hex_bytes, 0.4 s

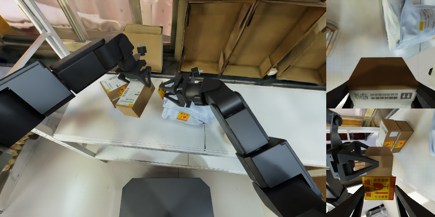R 7 419 314, -87 38 32, 36 93 -12, 47. L -85 446 366, 33 93 -13, 86 -36 -38, 73. Base. Camera 651, 0 87 50, 100 0 0

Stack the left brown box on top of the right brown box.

7FC7FC89F7F37F98178DF96592184E73280E75E721800800800
